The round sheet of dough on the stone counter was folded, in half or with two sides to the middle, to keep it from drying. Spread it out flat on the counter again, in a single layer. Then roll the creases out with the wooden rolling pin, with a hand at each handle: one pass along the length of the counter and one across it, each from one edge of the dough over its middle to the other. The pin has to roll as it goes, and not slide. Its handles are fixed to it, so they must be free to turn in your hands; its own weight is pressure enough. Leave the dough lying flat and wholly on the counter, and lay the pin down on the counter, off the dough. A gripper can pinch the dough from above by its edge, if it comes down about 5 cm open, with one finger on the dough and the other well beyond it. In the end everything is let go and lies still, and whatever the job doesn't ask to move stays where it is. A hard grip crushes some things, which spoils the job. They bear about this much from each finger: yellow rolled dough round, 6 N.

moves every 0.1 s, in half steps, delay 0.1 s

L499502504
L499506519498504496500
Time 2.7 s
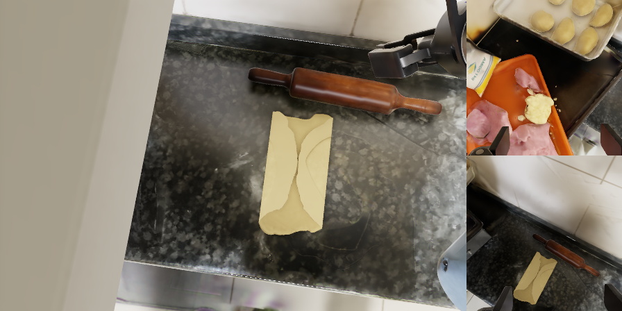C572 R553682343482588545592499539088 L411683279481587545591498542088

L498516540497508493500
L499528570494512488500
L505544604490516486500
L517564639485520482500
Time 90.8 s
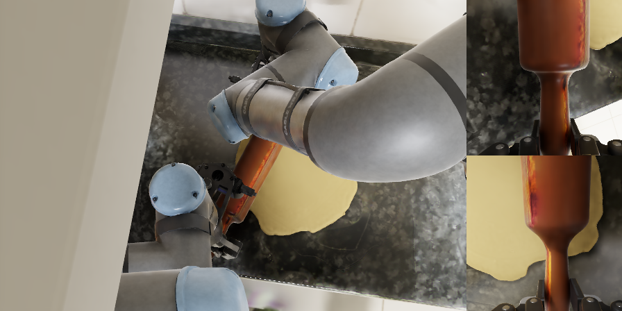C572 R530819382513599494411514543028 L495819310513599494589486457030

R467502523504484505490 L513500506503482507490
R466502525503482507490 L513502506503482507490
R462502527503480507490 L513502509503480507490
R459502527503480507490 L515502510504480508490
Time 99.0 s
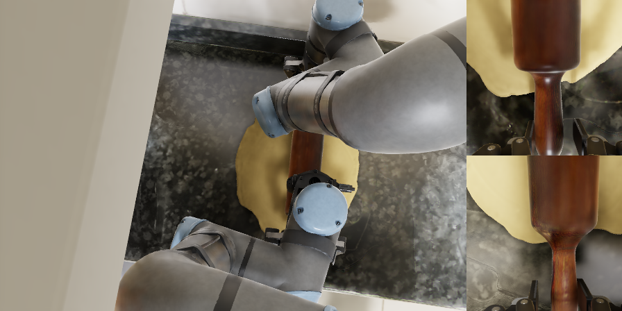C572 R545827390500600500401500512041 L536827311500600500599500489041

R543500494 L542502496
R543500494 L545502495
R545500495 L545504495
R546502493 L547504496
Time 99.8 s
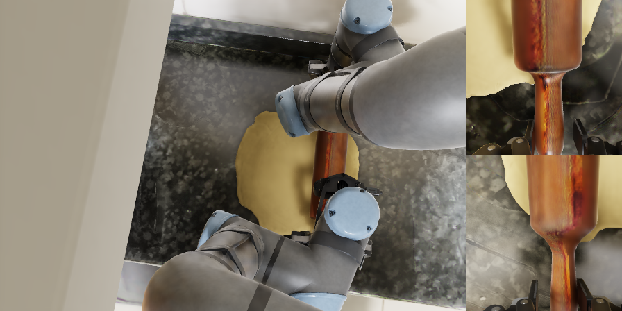C572 R555828389500600500401500512041 L546828309500600500599500489041

R543500494 L543502494
R543500494 L542502496
R542500496 L542502496
R539502496 L539502496
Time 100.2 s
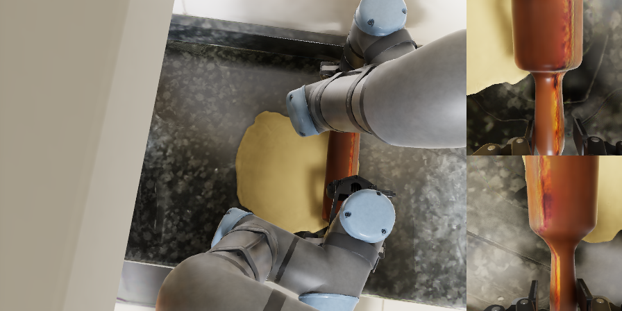C572 R561828388500600500401500512041 L552828309500600500599500489041

R538502495 L538502495
R535502495 L535502495
R532502496 L532502496
R530500496 L528502498
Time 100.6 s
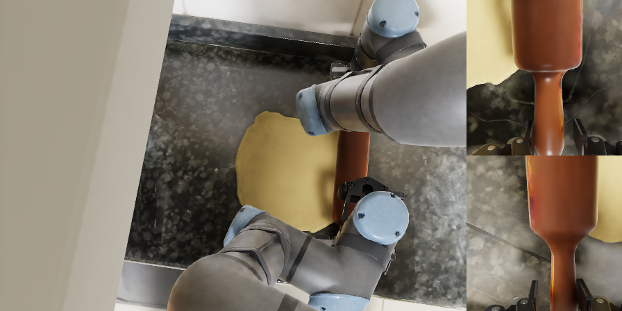C572 R565828388500600500401500512041 L556828308500600500599500489041

R527500497 L526502498
R524500497 L523502499
R518500498 L518502498
R513500499500500500460 L513502499500500500460
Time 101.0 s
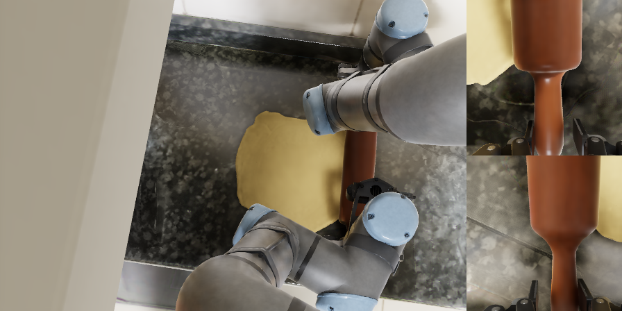C572 R568828387500600500401500512041 L559828308500600500599500489041

R507500500500500500460 L508502499500500500460
R503500500500500500460 L504502501498500499460
R503500500
R500500500499500502472 L500502500500500500471
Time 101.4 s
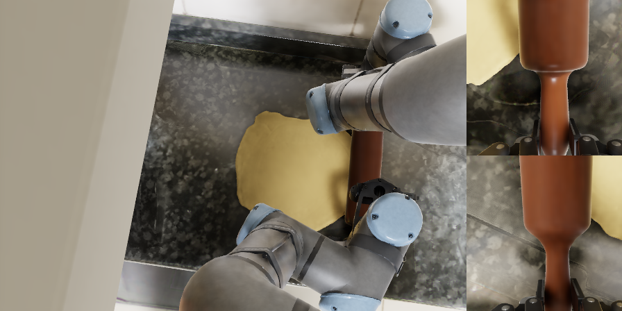C572 R570828387500600500401500512028 L561828308500600500599500489030

R498500499499500502472 L500500500500500500471
R498500499499500502472 L500500500500500500471
hold
hold
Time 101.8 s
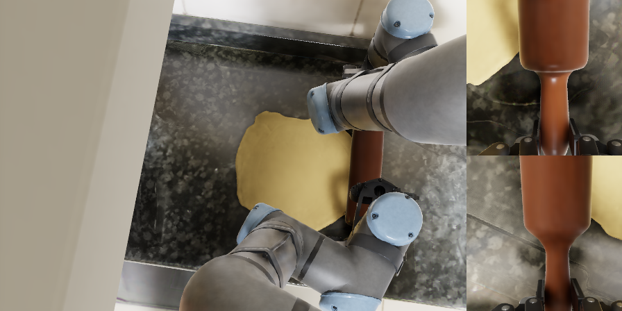C572 R570828387500600500401500512028 L561828308500600500599500489030

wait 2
R498490499 L499488502
R500478500 L499476502
R500466500 L499464502
R500466500 L499462502
R500474500 L500470500
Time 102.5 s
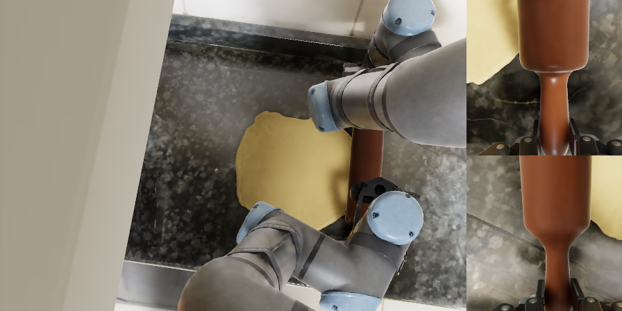C572 R570826387499600500401499512028 L561826308500600499599500489030

R500482500 L500480500
R500490500 L500488500
R500496500 L500492500
L500494500
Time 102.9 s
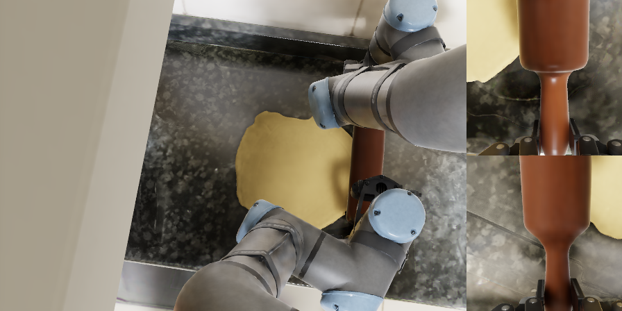C572 R569823387499600500401499512028 L561824308500600499599500489030

hold
hold
hold
hold
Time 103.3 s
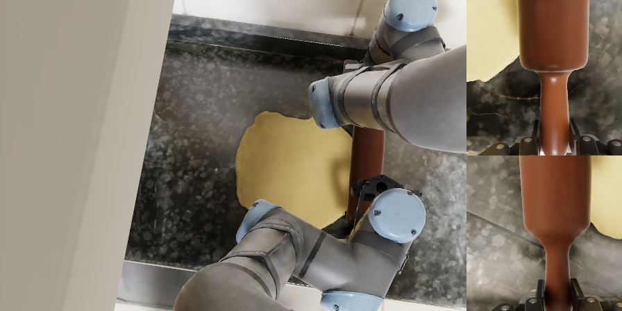C572 R569823387500600500401500512028 L561823308500600500599500489030

hold
R513500499 L513502499
R526498498 L526502498
R537498496 L537502496
R545498495 L542502496
R547498492 L546502493
R547498492 L546502493
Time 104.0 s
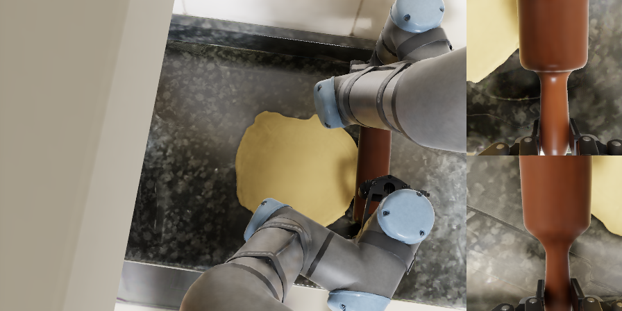C572 R574823387500600500401500512028 L565823307500600500599500489030

R547500492 L546502493
R545500492 L543502494
R542500493 L541502494
R538500495 L537502496
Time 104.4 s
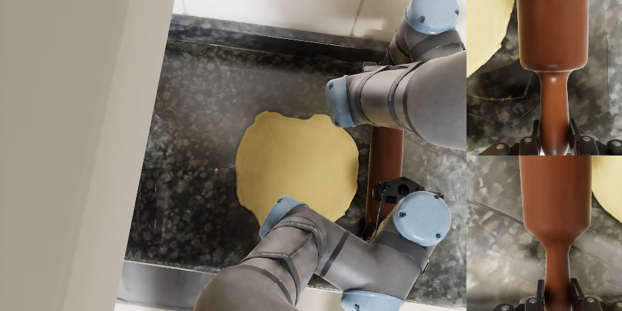C572 R579823386500600500401500512028 L570822307500600500599500489030

R533500494 L532504496
R531502495 L530504496
R528502495 L527504497
R525502496 L524504497
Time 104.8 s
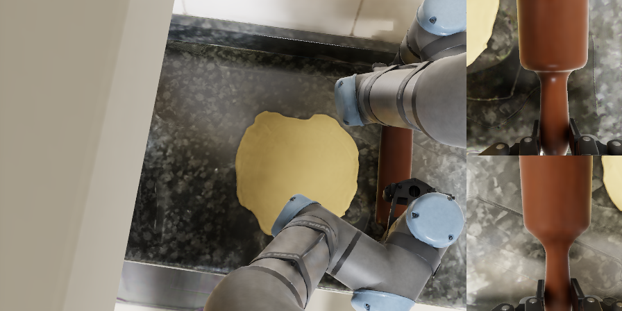C572 R583823386500600500401500512028 L574823306500600500599500489030

R522502496 L522504496
R518502495 L517504497
R512506496 L511508498
R510508497 L508510499
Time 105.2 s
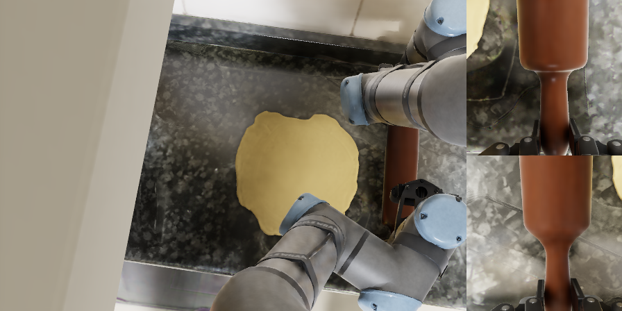C572 R585823386500600500401500512028 L577823306500600500599500489030

R507512497 L506514499
R505514496 L504516498
R505514496 L504516498
R504514498 L503514500
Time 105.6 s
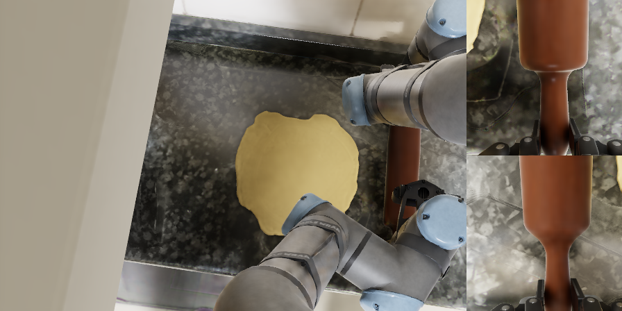C572 R586824385500600500401500512028 L577824306500600500599500489030

R504512498 L503514500
R502512497 L501512498
R502512497 L501512498
R502512497 L501512498
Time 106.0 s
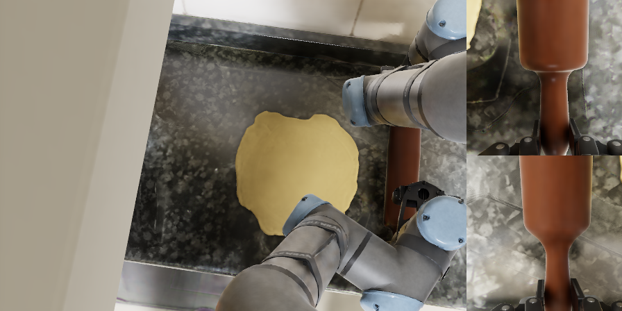C572 R586825385500600500401500512028 L578825306500600500599500489030

R504512498 L503512500
R504512498 L503512500
R503510500 L503512500
R503510500 L502512501
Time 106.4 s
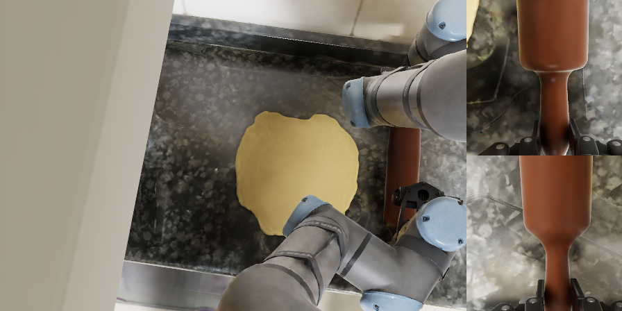C572 R587826385500600500401500512028 L578826306500600500599500489030

R501510498 L502512501
R501510498 L501512498
R502510497 L501510498
R502508497 L501508498
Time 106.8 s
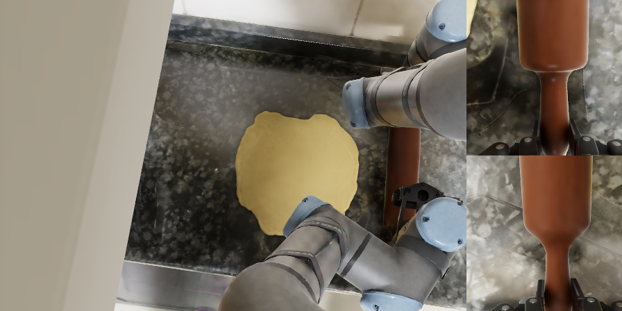C572 R587827385500600500401500512028 L578827306500600500599500489030

R501506498 L500506500
R501504498
hold
hold
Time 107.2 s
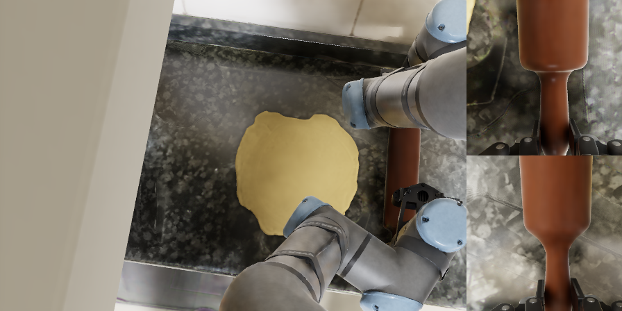C572 R587827385500600500401500512028 L578827306500600500599500489030

hold
hold
R501500498498500499522 L500498500500500500521
R501500498498500499522 L500498500500500500521
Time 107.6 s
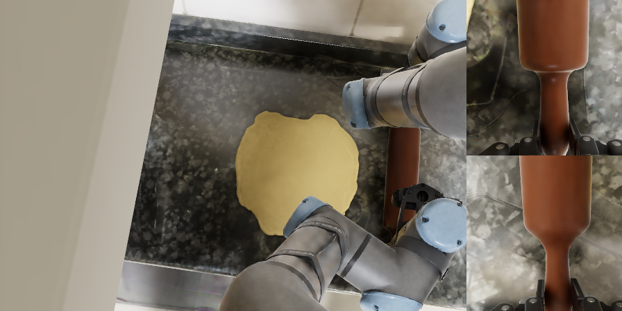C572 R587827385500600500401500512028 L578828306500600500599500489030

R501500498498500499522 L500498500500500500521
R501500498500500500522 L500498500500500500521
R499500502501500498517 L500498500500500500517
hold
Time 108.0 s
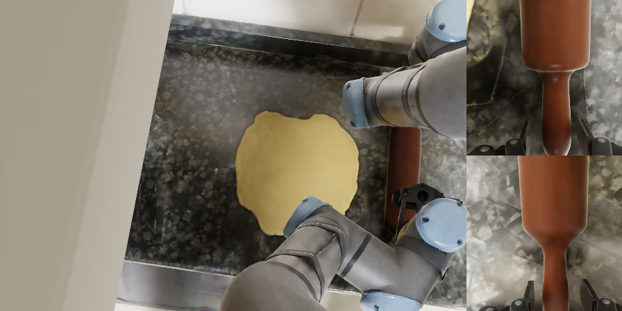C572 R587828385500600499401500512050 L578828306500600500599500489050

hold
hold
hold
hold
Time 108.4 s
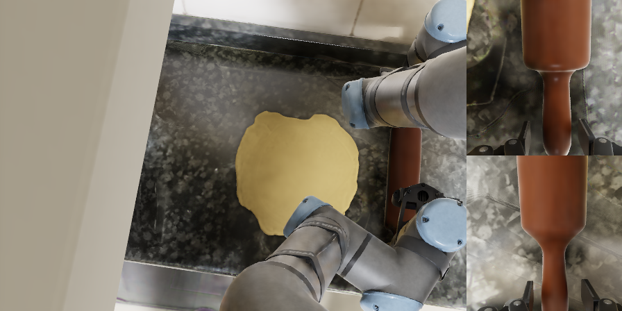C572 R587827385501600500401501512050 L578828306500600500599500489050

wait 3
R501488498 L500490500
R501476498 L500478500
R501464498 L500466500
R502454501 L500458500
R502450501 L500454500
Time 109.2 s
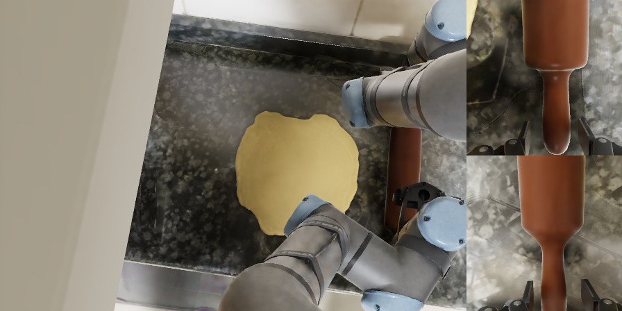C572 R587825385501600500401501512050 L578825306500600500599500489050

R502450501 L500452500
R502448501 L500450500
R500460500 L500460500
R501460498 L500460500
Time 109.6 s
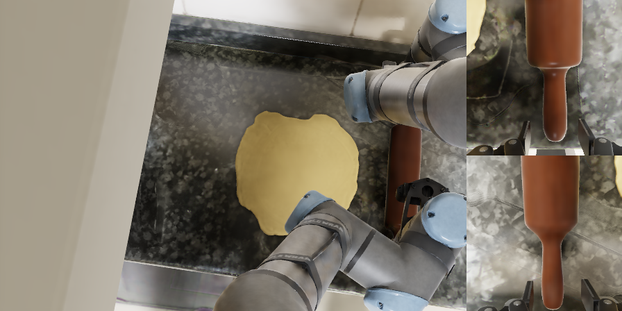C572 R587820385501600500401501512050 L578820306500600500599500489050

R501458498 L500460500
R501454498 L500458500
R500452500 L500454500
R502450501 L500452500
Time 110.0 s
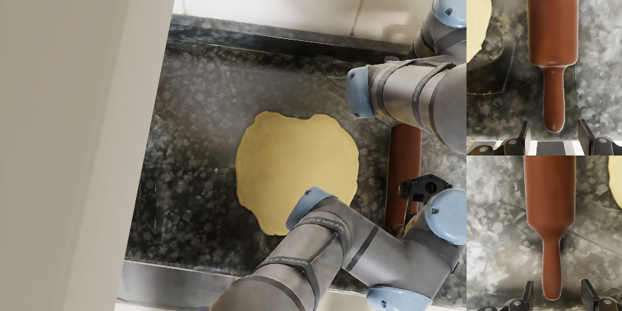C572 R587814385501600500401501512050 L578814306500600500599500489050

R502448501 L500452500
R502448501 L500450500
R502458501 L500462500
R502470501 L500472500
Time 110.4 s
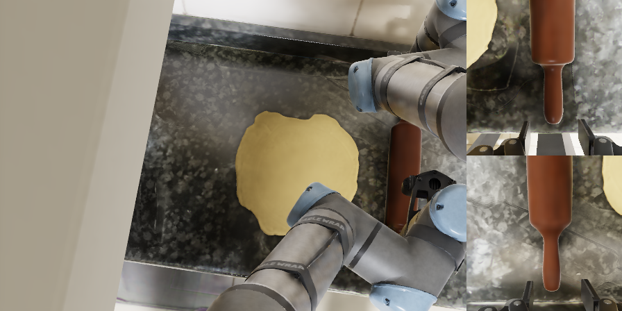C572 R587809385501600500401501512050 L578808306500600499599500489050

R502482501 L502484501
R502490501 L502490501
R500494503 L502496501
R500496503
